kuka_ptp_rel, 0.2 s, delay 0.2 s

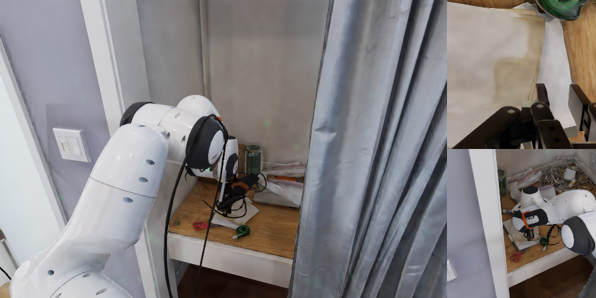R joints 2 40 12 -101 -10 139 -70, 633 149 62, -3 0 -100, -100 -1 3, 25. Camera -70 -336 767, 74 52 -43, 57 -82 -2

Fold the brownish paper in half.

PTP_REL {A1 -0.02, A2 0.93, A3 0.03, A4 0.41, A5 -0.22, A6 0.53, A7 -0.05}
GRIP(25.0)
